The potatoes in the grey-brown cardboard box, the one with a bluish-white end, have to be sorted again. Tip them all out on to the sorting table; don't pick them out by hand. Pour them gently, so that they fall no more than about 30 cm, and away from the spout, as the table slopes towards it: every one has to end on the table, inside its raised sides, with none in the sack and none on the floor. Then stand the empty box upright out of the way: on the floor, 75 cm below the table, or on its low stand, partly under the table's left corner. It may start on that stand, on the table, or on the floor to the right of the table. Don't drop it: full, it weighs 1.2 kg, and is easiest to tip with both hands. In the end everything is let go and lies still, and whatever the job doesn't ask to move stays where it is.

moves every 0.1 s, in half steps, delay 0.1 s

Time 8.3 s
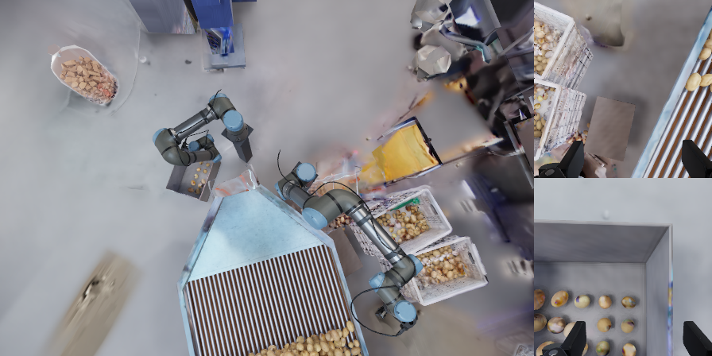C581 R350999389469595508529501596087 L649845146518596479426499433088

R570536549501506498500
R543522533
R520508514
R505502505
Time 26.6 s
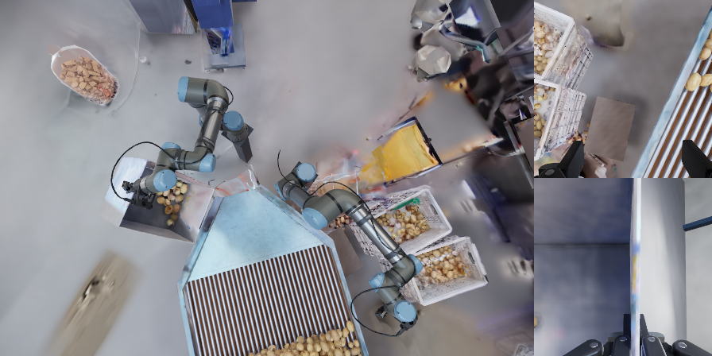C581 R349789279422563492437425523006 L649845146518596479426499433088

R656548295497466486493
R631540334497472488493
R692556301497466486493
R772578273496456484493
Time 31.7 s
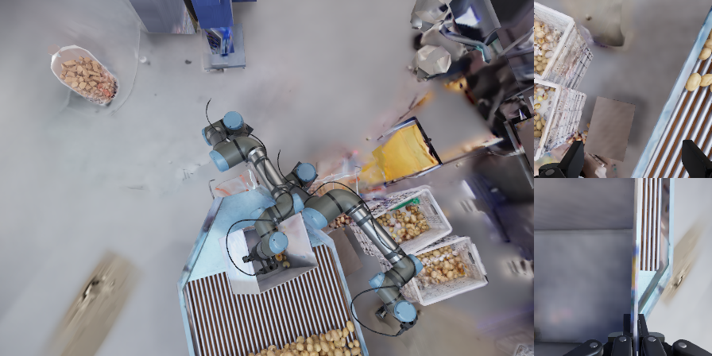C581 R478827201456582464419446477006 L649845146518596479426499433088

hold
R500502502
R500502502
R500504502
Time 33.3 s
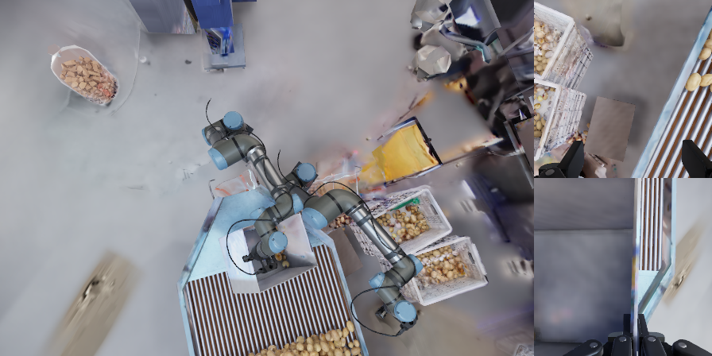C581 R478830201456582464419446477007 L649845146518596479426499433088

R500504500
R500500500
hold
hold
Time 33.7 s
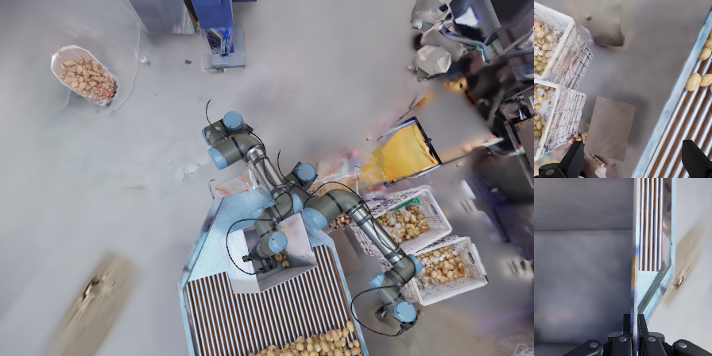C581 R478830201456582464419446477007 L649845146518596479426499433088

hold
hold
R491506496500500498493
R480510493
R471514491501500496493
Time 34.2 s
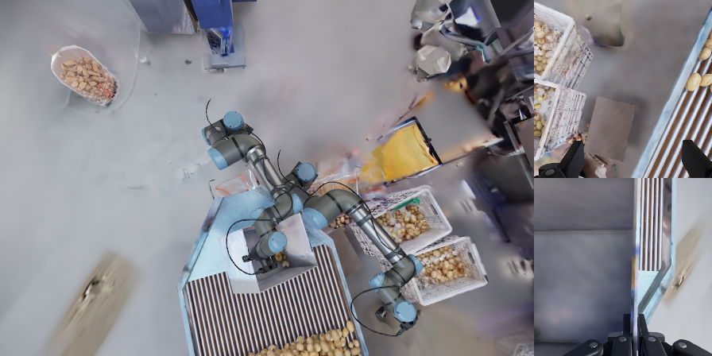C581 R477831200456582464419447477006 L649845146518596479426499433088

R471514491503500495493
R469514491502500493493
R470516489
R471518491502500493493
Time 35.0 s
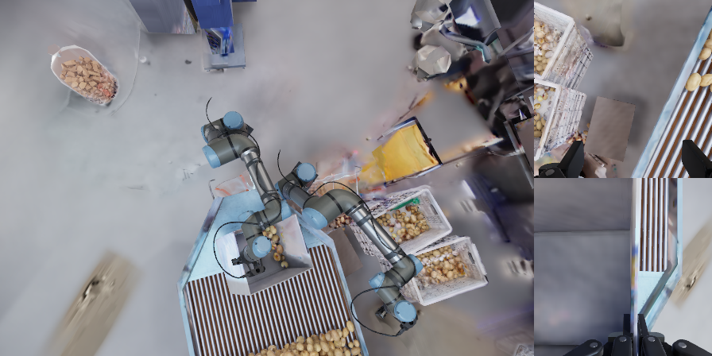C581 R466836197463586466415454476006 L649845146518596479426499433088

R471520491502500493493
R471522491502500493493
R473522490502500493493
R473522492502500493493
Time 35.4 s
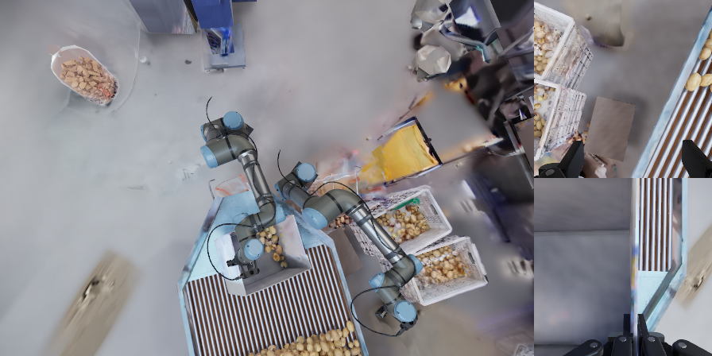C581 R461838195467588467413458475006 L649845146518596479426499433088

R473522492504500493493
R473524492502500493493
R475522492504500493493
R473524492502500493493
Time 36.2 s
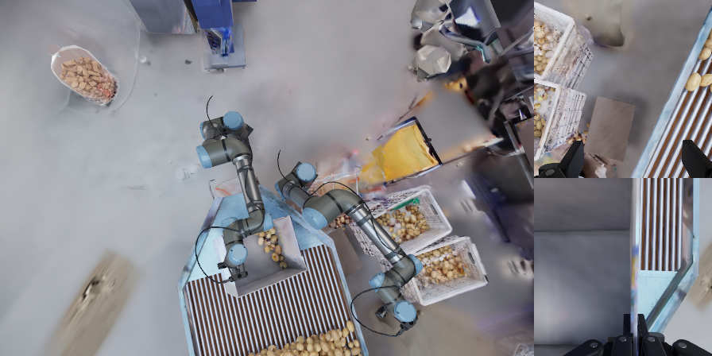C581 R452845192475592469409467474006 L649845146518596479426499433088

R475526492504498493493
R475524492502500493493
R485518496
R485518496503500495493
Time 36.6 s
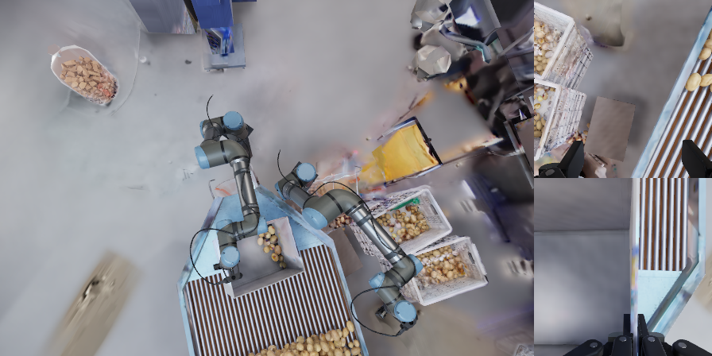C581 R448848191479593471408471474006 L649845146518596479426499433088

R482522494503500495493
R478526493504500493493
R477526491502500493493
R475526492504500493493
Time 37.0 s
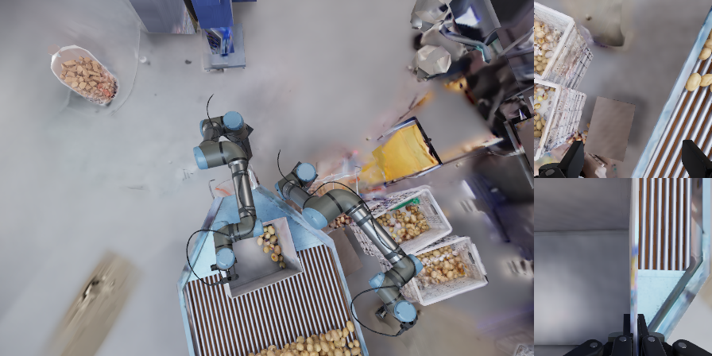C581 R444851189483594472407475473006 L649845146518596479426499433088

R477528491502498493493
R476528494504500493493
R478528493502500491493
R478526493504500491493
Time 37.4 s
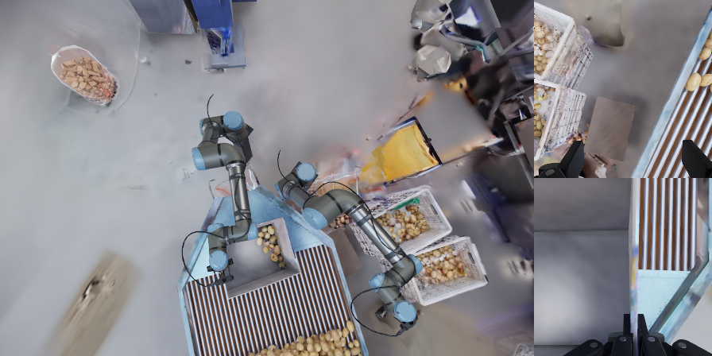C581 R440856188487596474406480473006 L649845146518596479426499433088

R478528493502500493493
R478528493502500493493
R478528493502500493493
R480528493502500493493
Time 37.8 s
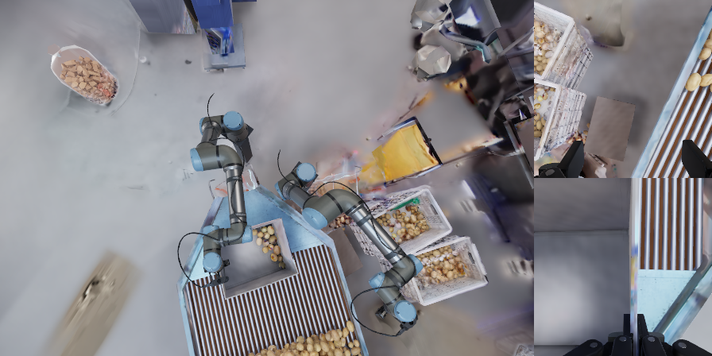C581 R436860187492596474405485472006 L649845146518596479426499433088

R482524494503500495493
R485520496503500495493
R485520496
R489518497503500495493
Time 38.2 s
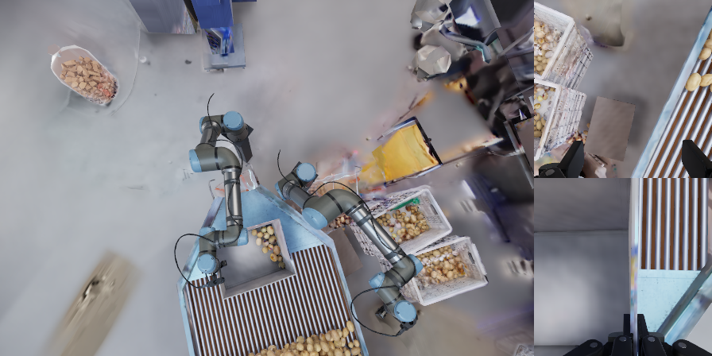C581 R433863185495597476405488472006 L649845146518596479426499433088

R489516498
R489516498503500495493
R491516498
R491516498
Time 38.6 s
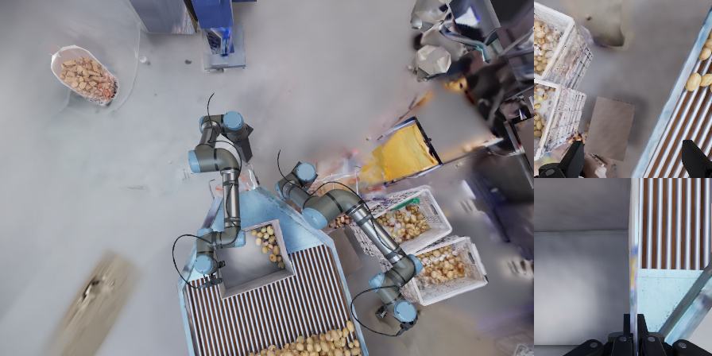C581 R432865185497597477404491472006 L649845146518596479426499433088

R493514498501500498493
R493514498
R493514498
R496510499501500498493
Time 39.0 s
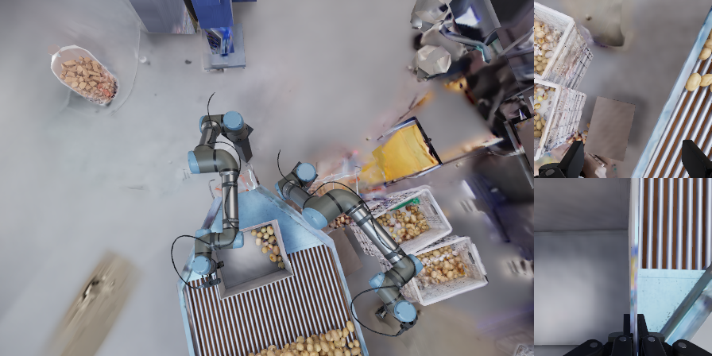C581 R431866185498597477404492472006 L649845146518596479426499433088

R496512499
R496510499
R496510499
R496510499501498498493
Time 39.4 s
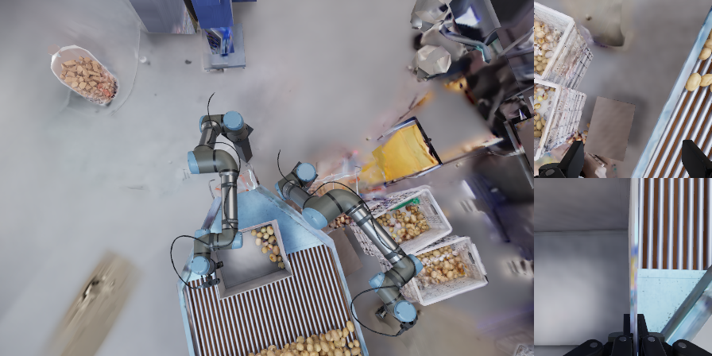C581 R430867184499597477404493472006 L649845146518596479426499433088

R496510499
R496510499
R496508501
R496508499
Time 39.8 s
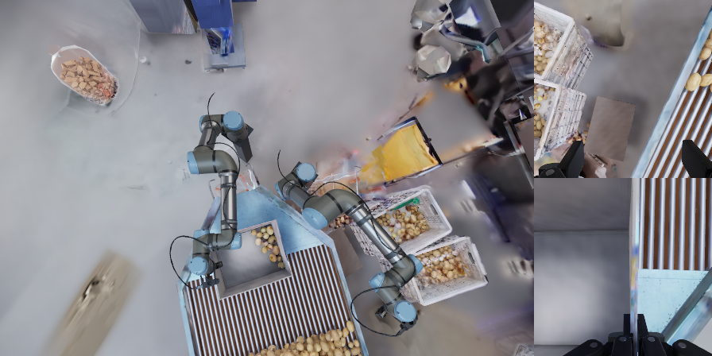C581 R429868184501597477404494471006 L649845146518596479426499433088

R496510499501500498493
R496510499
R496510501
R496508501
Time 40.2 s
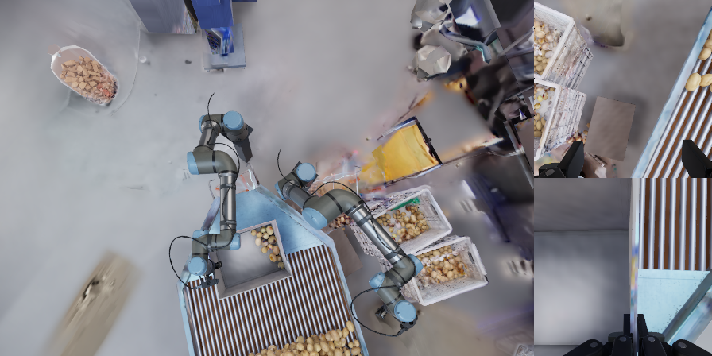C581 R429869184502597478404495471006 L649845146518596479426499433088

R496508499
R498506500
R498506500
R499504502
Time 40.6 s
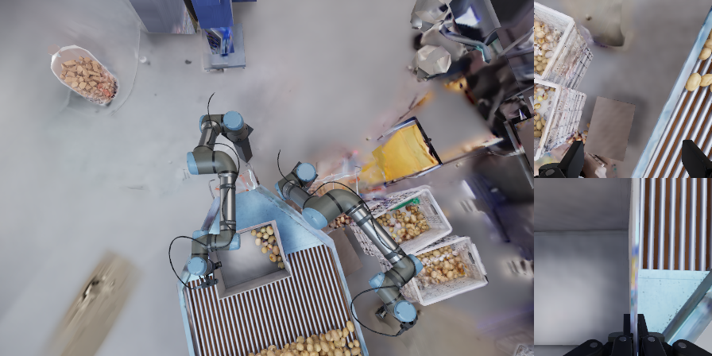C581 R428870184502597478404495471006 L649845146518596479426499433088

hold
hold
hold
R500502500
R500504500
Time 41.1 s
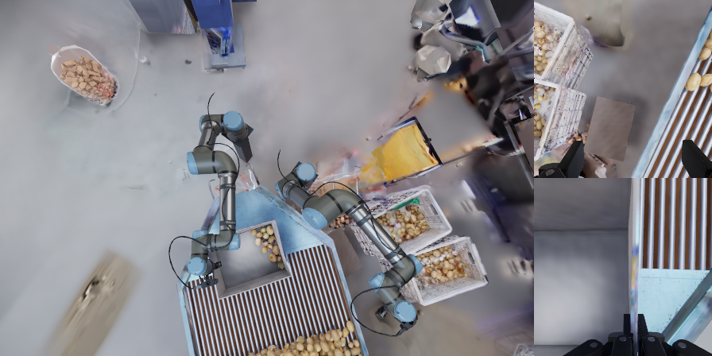C581 R428870184502598478404495471006 L649845146518596479426499433088

R500506498
R500508498501500498493
R500506498
R498508499
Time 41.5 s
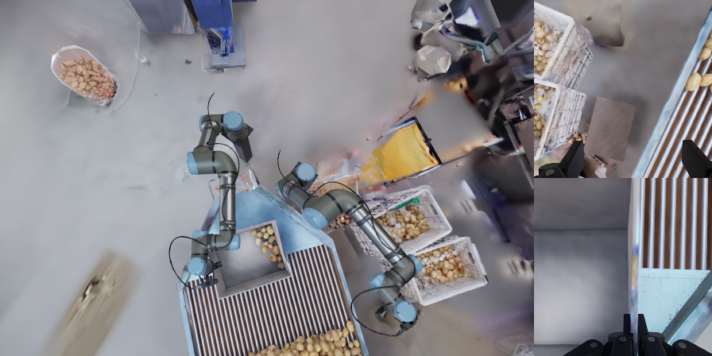C581 R428871184502598478404496471006 L649845146518596479426499433088

R498508499
R498508499
R500508498
R500508498
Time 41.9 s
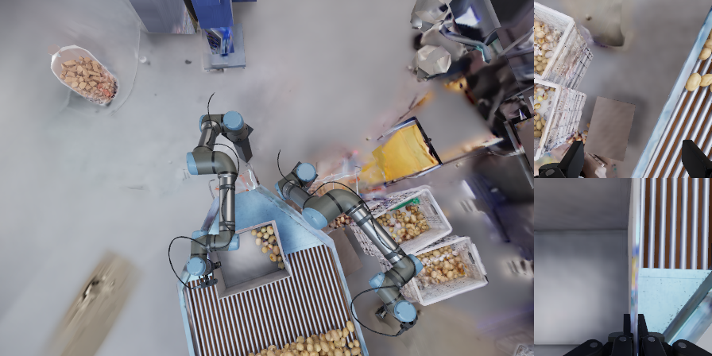C581 R427872184502598478404496471006 L649845146518596479426499433088

R500508498
R500510498
R500510498
R500508498
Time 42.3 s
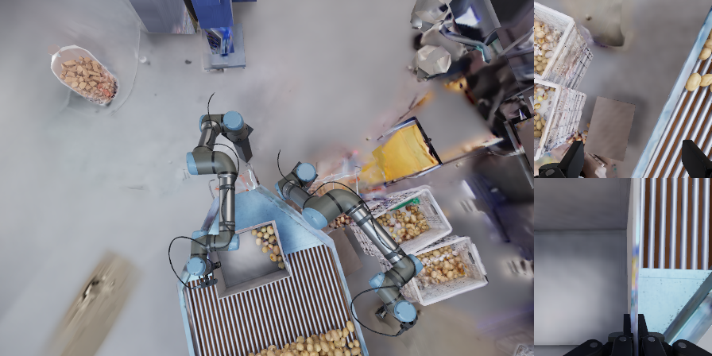C581 R427873184502598478404496471006 L649845146518596479426499433088

R498508499
R498508499501500498493
R498508500
R500500500500500500493
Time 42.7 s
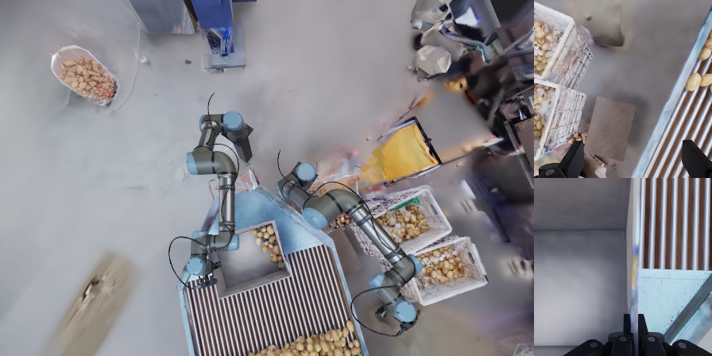C581 R427873183504598479404497471006 L649845146518596479426499433088

R500500500500500500493
hold
hold
hold
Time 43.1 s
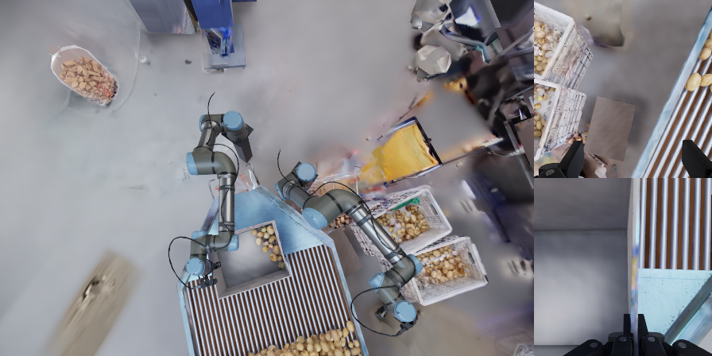C581 R427873183504598479404497471006 L649845146518596479426499433088

hold
R500500500500500500533
R500500500500500500533
R500500500500500500533
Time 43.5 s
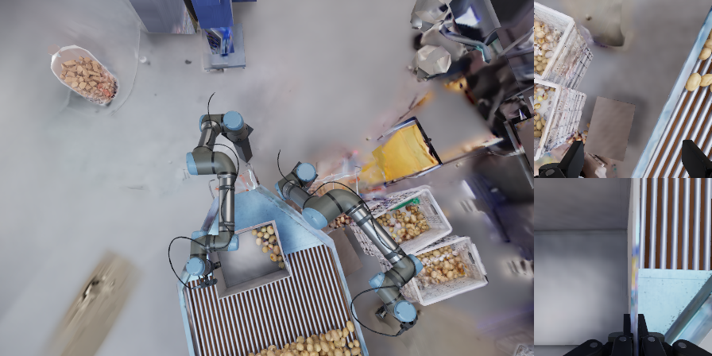C581 R427873183504598479404497471017 L649845146518596479426499433088

R500500500500500500522
R500500500500500500510
hold
hold
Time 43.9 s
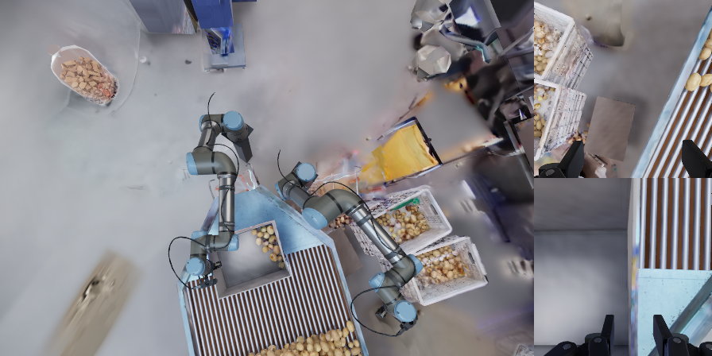C581 R427873183504598479404497471039 L649845146518596479426499433088

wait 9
R498470507500500500518
R497438513500500500518
R496412519500500500517
R496406519500500500505
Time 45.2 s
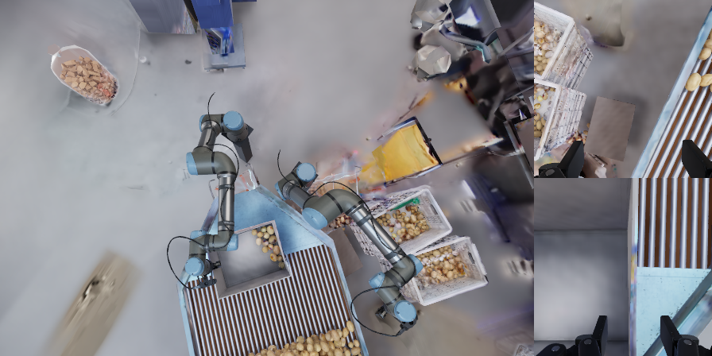C581 R427865185504598479404497471057 L649845146518596479426499433088

R497440513
R497474505
hold
hold
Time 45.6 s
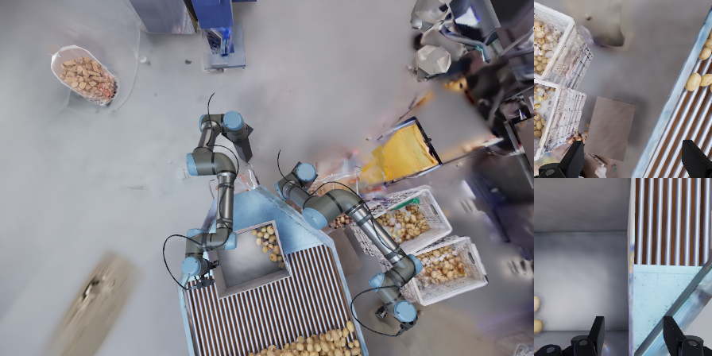C581 R427857187504598479404497471057 L649845146518596479426499433088

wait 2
R480496519504506499500
R428488575516522496500
R359472658532542494500
R310454744545562491500
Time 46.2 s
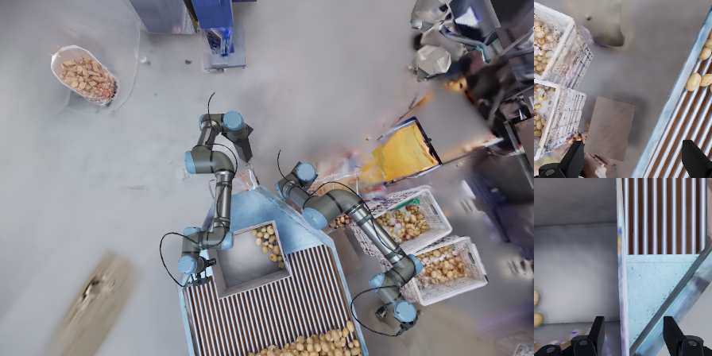C581 R415856199503599487402501482057 L649845146518596479426499433088

R371464680532544494500
R375460716537552491500
R381450764543560492500
R397456737539554492500
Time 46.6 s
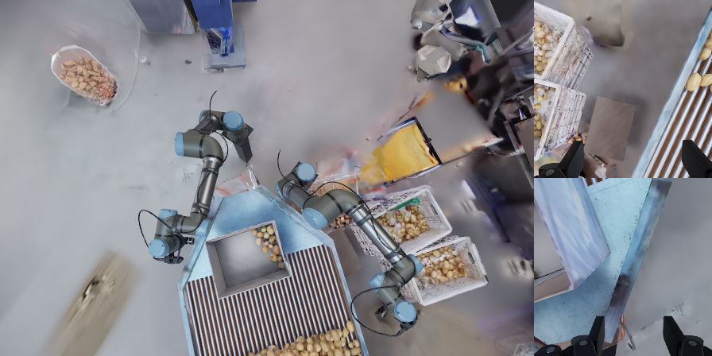C581 R388848241509599512402506519057 L649845146518596479426499433088

R431452731537550493500
R452454732537550491500
R458458706533544492500
R484466652524534496500
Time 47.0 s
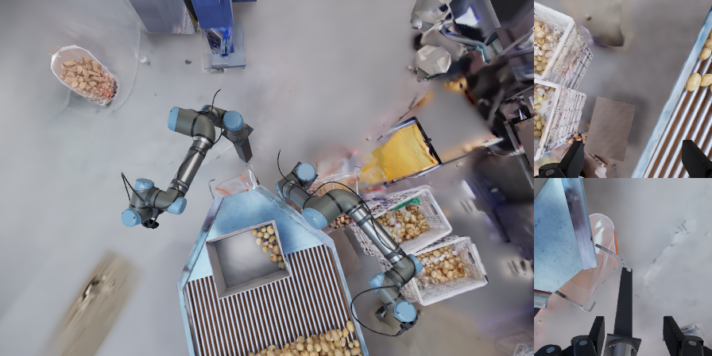C581 R378840284520593530413503550057 L649845146518596479426499433088

R495478596516522496500
R495484581512518497500
R499494521
hold
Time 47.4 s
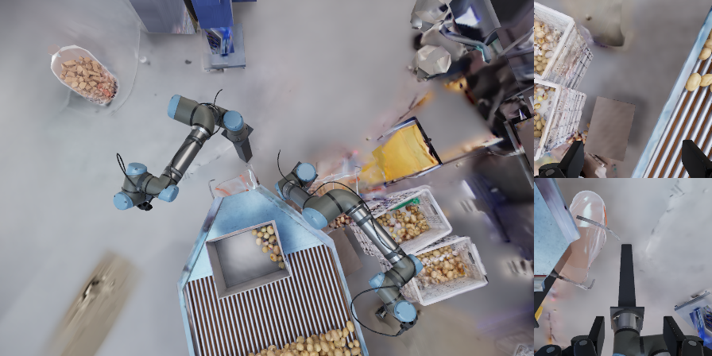C581 R377837296525591534418501558057 L649845146518596479426499433088

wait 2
L488500495
L454502478500502500500
L401506456502506500500
L343510437502510500500
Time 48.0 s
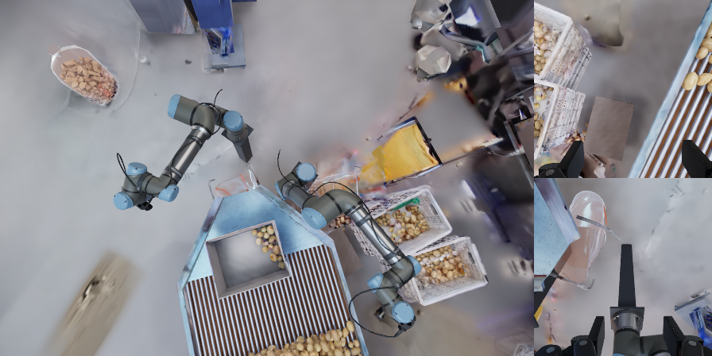C581 R377837296525591534418501558057 L642845143517596479425499434088

L293514429502512500500
L246518428500512500500
L204518436500514498500
L297510463500510498500
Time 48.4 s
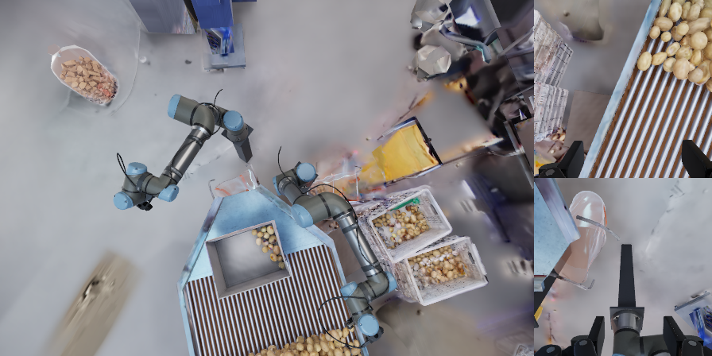C581 R377837296525591534418501558057 L599848130516596478420500440088

L281510479500512498500
L239512494498514499500
L262512496498512499500
L259510517498512499500
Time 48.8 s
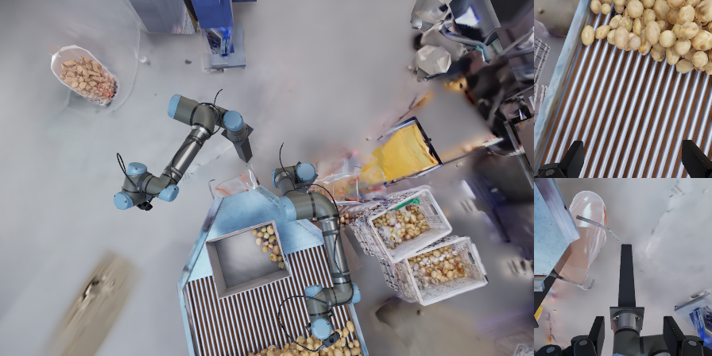C581 R377837296525591534418501558057 L554851128515596476415500447088

L227512544497514497500
L253512542498514499500
L266510563497512497500
L248510590496514499500
